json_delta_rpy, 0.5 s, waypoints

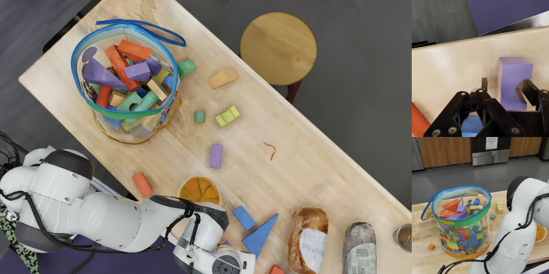R 527 115 24, 0 0 -100, -93 36 -1, 57. Camera 421 216 1436, -10 14 -99, 85 53 -1

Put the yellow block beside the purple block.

{"arm": {"position": {"x": -1.2, "y": 9.6, "z": 51.7}, "rotation": {"roll": -0.1, "pitch": 0.1, "yaw": 0.1}, "grip": 0.66}}
